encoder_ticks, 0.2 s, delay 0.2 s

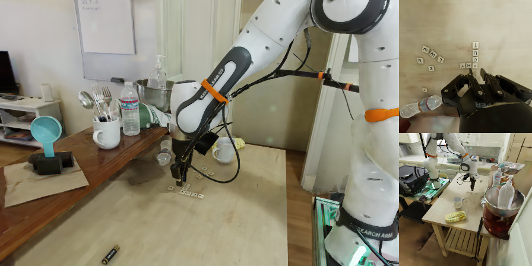R joints 11 16 -12 -131 8 148 -10, 537 -7 49, 3 1 -100, -5 100 1, 31. Camera 209 639 517, 36 -86 -37, -92 -40 4
2179,2228,1910,559,2134,3734,1931,31

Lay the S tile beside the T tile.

2182,2343,1904,700,2152,3682,1980,31
